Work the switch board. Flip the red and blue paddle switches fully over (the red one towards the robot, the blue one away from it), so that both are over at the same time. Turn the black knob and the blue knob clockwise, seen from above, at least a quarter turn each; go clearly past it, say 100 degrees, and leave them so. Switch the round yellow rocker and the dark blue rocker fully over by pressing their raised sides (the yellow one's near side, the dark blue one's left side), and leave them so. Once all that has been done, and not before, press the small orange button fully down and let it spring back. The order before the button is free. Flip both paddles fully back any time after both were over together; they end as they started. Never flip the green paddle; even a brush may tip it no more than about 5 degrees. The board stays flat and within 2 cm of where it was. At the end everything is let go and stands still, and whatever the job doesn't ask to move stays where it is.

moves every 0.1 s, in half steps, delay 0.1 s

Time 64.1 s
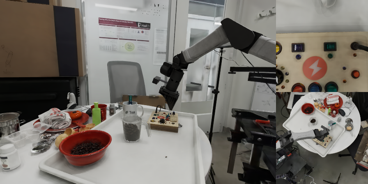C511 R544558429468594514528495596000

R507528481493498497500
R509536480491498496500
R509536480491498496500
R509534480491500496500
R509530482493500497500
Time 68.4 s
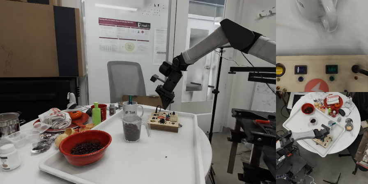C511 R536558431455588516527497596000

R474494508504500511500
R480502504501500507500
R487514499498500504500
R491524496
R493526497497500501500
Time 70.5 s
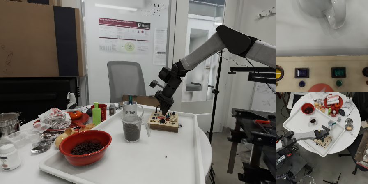C511 R535566430454588513528500596000

R496500500
hold
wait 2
R514502493497500492500
R527502489495500487500
R540502486493500481500
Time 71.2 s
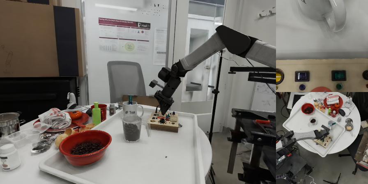C511 R534566430454588514528500596000

R554500484491500476500
R558498485492500474500
R556494489495498473500
R545492493497498479500
R537490496500498482500
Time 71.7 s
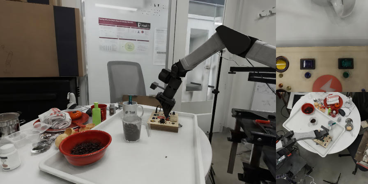C511 R538567427459591509527502596000

R531468504502500486500
R526446510507500490500
R521424517510500494500
R517402521513500495500
R516394518514500493500
R511388519516500494500
R512400508513500491500
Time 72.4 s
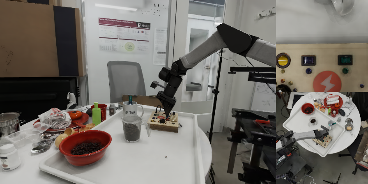C511 R539565427461592510527501596000

R512414497510500487500
R517434484507500481500
R517448473504500478500
R519464478503500479500
R521476488501502483500
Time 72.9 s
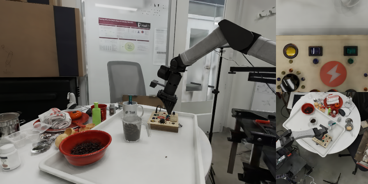C511 R541562423469595509526500597000

R522478499501504487500
R522488501501504489500
R523496502501504489500
R524502500499504488500
R522502499499502488500
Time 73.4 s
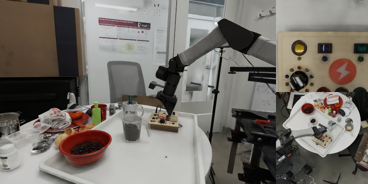C511 R541563420473596507525500597000

R523508498499502488500
R522508499498502490500
R522506499498502490500
R522508499498502490500
R522508499498502490500
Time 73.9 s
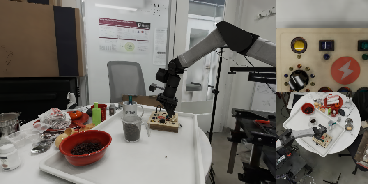C511 R542565419475597506526501597000

R522504501498502490500
R522502501500502491500
R519496502500502491500
R518492504502502492500
R518492504502502492500
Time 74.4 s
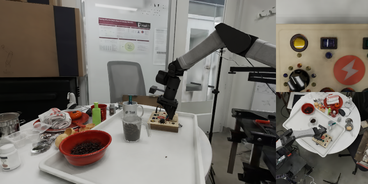C511 R543568418476597505526502597000

R518492504502502492500
R518492504502502492500
R518492504502502492500
R516492503501502494500
R512492503
R507492503
R504492506
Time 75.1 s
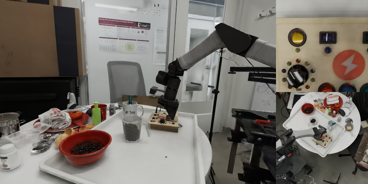C511 R545568418479598505526501597000

R501492507
R499492506
R497492507
R496492505
R494492504
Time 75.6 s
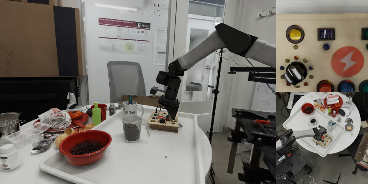C511 R546568418480598505527501596000

R494492504
R494492504
R494492504
R481492511503500508500
R469492519506500516500
R459494521507500519500
R451498519507500523500
R448498517506500525500
R446500516506500525500
R456500510504500520500
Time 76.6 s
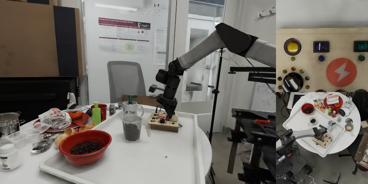C511 R542567421474596508527499596000

R463500509503500517500
R473476510506498511500
R478452514508498511500
R493426514511498505500
R506402516513500501500
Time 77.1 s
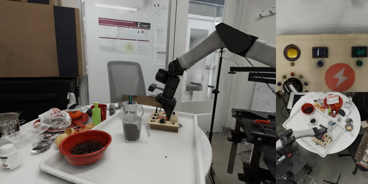C511 R540566422471595509527499596000

R521402525516490494500
R535420534518482486500
R540444556517478492500
R539462572515478501500
R535468581514478509500
